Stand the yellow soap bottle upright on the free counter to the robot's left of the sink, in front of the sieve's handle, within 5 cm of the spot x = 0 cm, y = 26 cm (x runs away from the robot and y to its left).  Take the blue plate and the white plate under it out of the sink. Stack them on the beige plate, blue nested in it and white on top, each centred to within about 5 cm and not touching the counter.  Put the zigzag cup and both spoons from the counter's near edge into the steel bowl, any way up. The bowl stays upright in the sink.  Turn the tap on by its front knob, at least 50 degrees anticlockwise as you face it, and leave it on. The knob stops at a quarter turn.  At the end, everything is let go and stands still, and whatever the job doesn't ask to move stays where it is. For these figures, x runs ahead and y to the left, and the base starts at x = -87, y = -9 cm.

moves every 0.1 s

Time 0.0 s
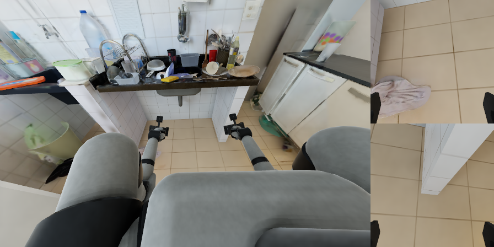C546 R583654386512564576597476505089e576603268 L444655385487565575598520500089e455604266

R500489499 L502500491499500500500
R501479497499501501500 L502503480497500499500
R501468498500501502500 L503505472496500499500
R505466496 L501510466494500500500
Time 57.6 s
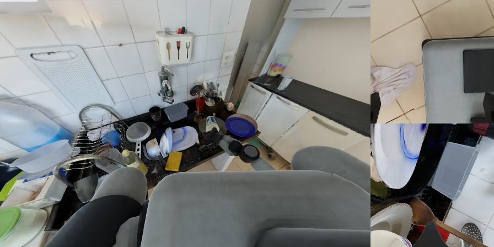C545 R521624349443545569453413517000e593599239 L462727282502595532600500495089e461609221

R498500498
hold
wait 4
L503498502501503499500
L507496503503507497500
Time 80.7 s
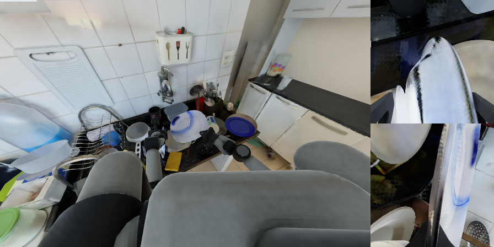C545 R520628353446543573455413519005e593599243 L452638364493563577599499510066e471613247

R525492486505499505495e525482487
R526488487506500506495
R526488489506501505495
R513494492503500503495
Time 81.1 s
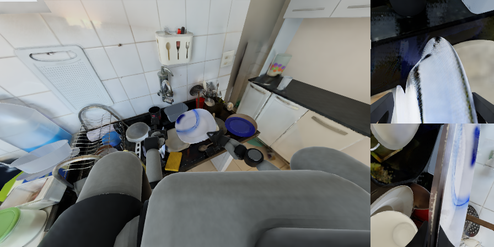C545 R529625349444534575461409512005e600593238 L452638364493563577599499510066e471613247

R510496492503499503495
R512493494504500503495
R513492495503500503495e512488497
R509494494502500503495e511488498
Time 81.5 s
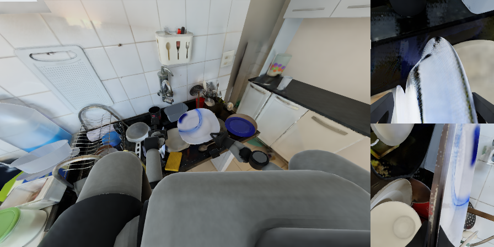C545 R533624346442530576464407509005e603590236 L452638364493563577599499510066e471613247

R509494496503500502495
R508494497
R506494497502500502495
R506494498
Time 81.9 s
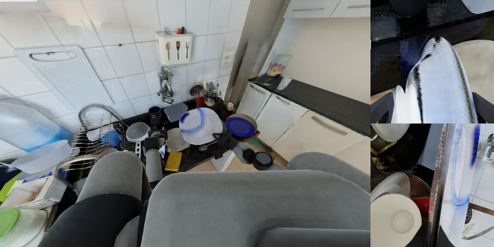C545 R536623345441527576466406507005e606588235 L452638364493563577599499510066e471613247

R507495498502500502495
R505495498
R502497499
R500497499
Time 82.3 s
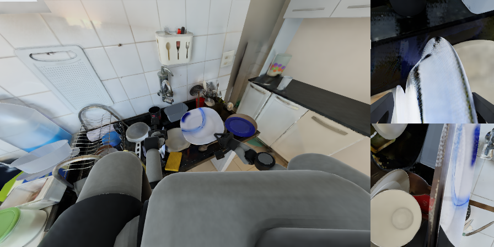C545 R538622344441525577467406506005e607587235 L452638364493563577599499510066e471613247

R500497500
R500497500
R500496500
R500497500
R500498500
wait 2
Re491509492
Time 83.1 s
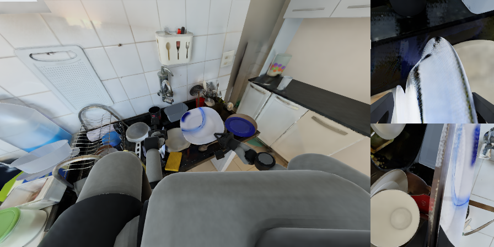C545 R538621344441524577468406505005e606588234 L452638364493563577599499510066e471613247

Re481518485
Re475522483
R498501498e472522484
Re474519486
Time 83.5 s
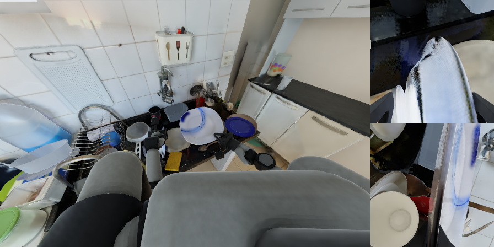C545 R537621344441524577468405505005e599594229 L452638364493563577599499510066e471613247

R503499501
hold
hold
hold
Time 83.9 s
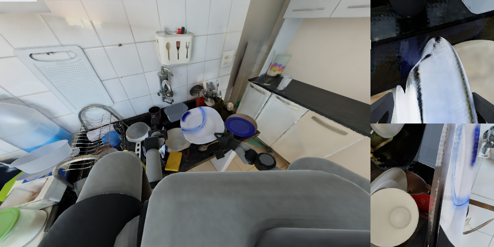C545 R538621344441524577468406505005e596596228 L452638364493563577599499510066e471613247

hold
hold
hold
hold
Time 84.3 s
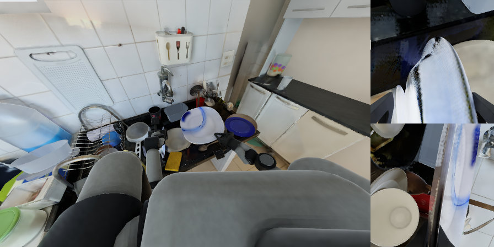C545 R538621344441524577468406505005e595596227 L452638364493563577599499510066e471613247

hold
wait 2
R509499496499500501495
R519498491497501502495
R528498488495501503495
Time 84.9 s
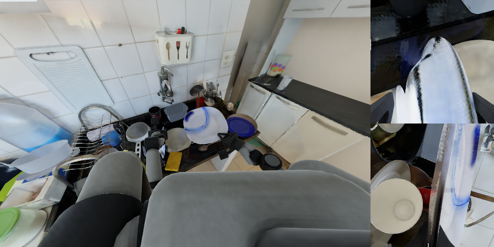C545 R544620343442525578469405508005e597595224 L452638364493563577599499510066e471613247

R530500486494501503495
R528501488495501503495
R528502492495502504495
R532503496496502504495
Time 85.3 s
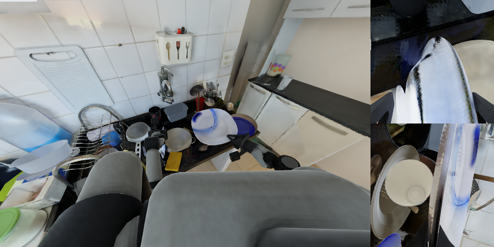C545 R554620339442528577473405514005e599591220 L452638364493563577599499510066e471613247

R533504499496503503495
R533504504497504503495e497502500
R533504507497504504495e496504505
R536503510498505504495
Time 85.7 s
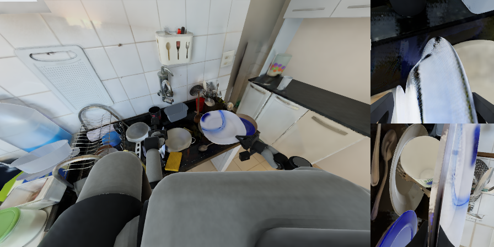C545 R569622340445530578478405521005e599591220 L452638364493563577599499510066e471613247

R537499514499505503495
R537498516499505503495
R535499515499505503495
R535501516499505503495e504500515
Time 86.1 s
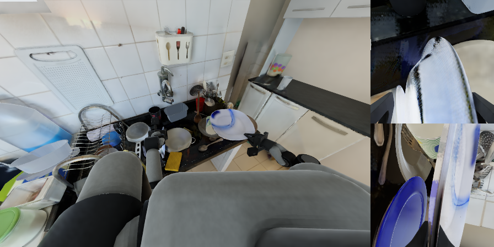C545 R582624344450530581483405525005e601591224 L452638364493563577599499510066e471613247

R535502516498506502495e504500516
R533503517497506502495
R531507516496506501495
R533510517496507500495
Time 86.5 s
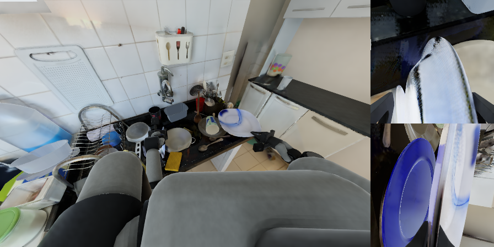C545 R595627350457533584487406530005e603591230 L452638364493563577599499510066e471613247

R529509515496506500495
R523508513497505500495
R518508511499504500495
R514508509499503500495
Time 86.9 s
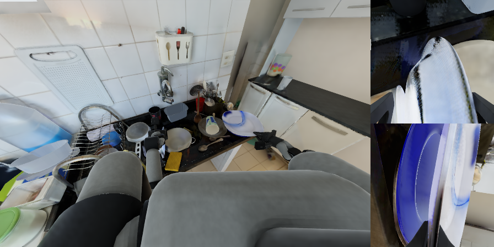C545 R604633354462538584489408537005e604590235 L452638364493563577599499510066e471613247

R512505506
R508503505
R505503505
R504504504
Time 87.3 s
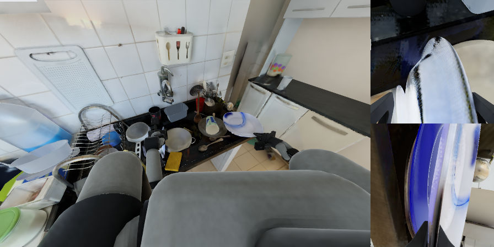C545 R606637355463539584489408538005e604590238 L452638364493563577599499510066e471613247

R504504503
R505503503
R503502503501501500495
R503503502
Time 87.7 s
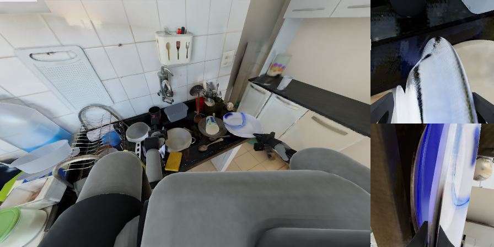C545 R606639355464538585489408537005e604590239 L452638364493563577599499510066e471613247

R503502501
R503501501
R503501500
R503501500
R503502500
R503502500
R503500501
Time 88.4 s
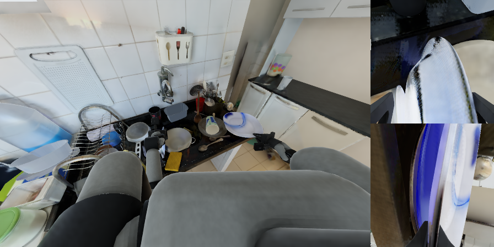C545 R606639355464538585489408536005e604590240 L452638364493563577599499510066e471613247

hold
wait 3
R500499499500500500514
R500498499500500500505
R500499497499500500519
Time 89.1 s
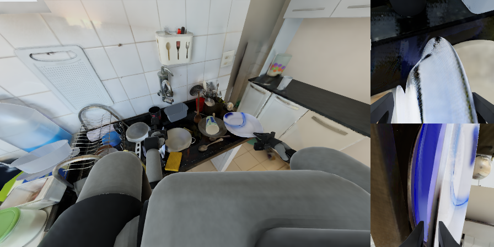C545 R607638356464537586490407536014e604590239 L452638364493563577599499510066e471613247

R501498496499500500514
R505496484499500499509
R510497472
R508501463498498501505
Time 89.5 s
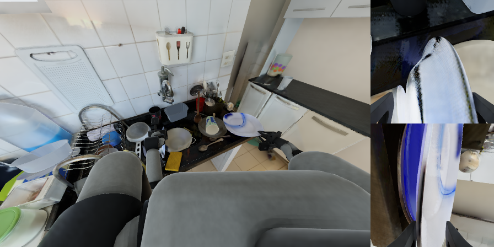C545 R610633353465535587490406533025e605589236 L452638364493563577599499510066e471613247

R503503460497496503505
R494499460498494507500
R486497461498491510500
R486500471498492508500
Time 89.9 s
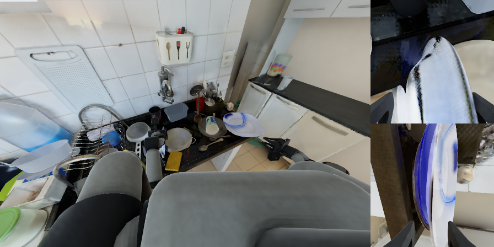C545 R608631337453531583497406533028e605588227 L452638364493563577599499510066e471613247

R480502483494495509507e494504491
R471501491491496513507e493505492
R463502496490496514510
R460506499489496514507
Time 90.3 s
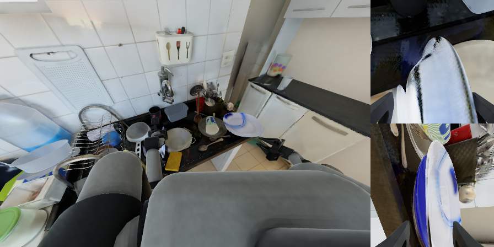C545 R597628336443527577512410541038e604588225 L452638364493563577599499510066e471613247

R472508498491498509505
R474506499491498508508
R467506500488497512507
R470506498491497509500
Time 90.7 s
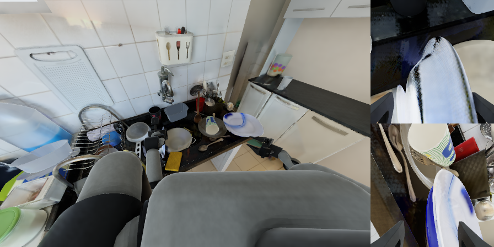C545 R585629337437526573525418552046e604588225 L452638364493563577599499510066e471613247

R473504500491497508508e496504499
R468504502489497511508e496504502
R471503500492498510505
R473501501493498509508
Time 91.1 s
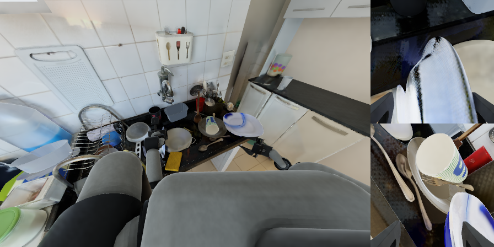C545 R575630338432526569535429561054e603589226 L452638364493563577599499510066e471613247

R468502503490497512507
R470501500492496509500
R474500503493499508508
R468502505490500510508
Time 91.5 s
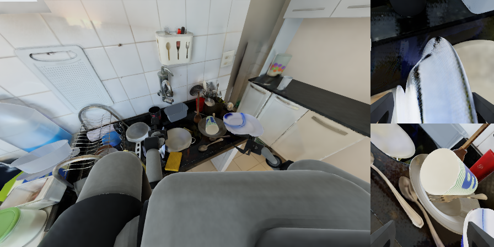C545 R564631340428523565544442569063e603590228 L452638364493563577599499510066e471613247

R468502501492498509504
R472502503493500508505
R468505506491503508505
R467503504493502508500
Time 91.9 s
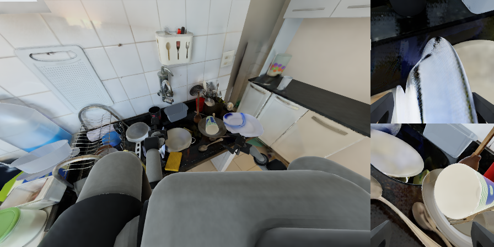C545 R551632343426521564552456574069e600593230 L452638364493563577599499510066e471613247

R469502506493504507500
R469505509491506506500
R465503506493505506500
R469504509493507505500
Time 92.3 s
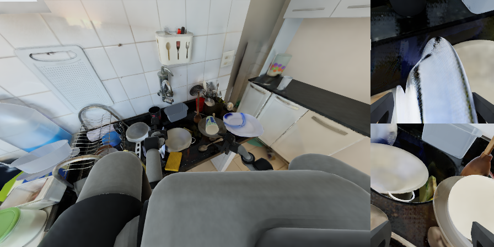C545 R540635346431523568562469573069e594598231 L452638364493563577599499510066e471613247

R468506510492508505500
R465504510492507505500
R467504511492508505500
R466504512493509505500
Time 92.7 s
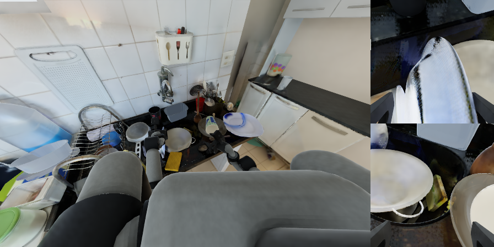C545 R527638351438527574572482567069e585604234 L452638364493563577599499510066e471613247

R466504511493508505500
R467507511491508504500
R469510513490509503500
R470507511492508503500
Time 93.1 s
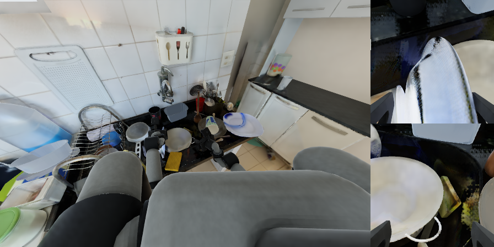C545 R514641356446533578581494559069e573609240 L452638364493563577599499510066e471613247

R473510513491507501500
R473514516489508499500
R478509513492505500500
R480508515492504498500
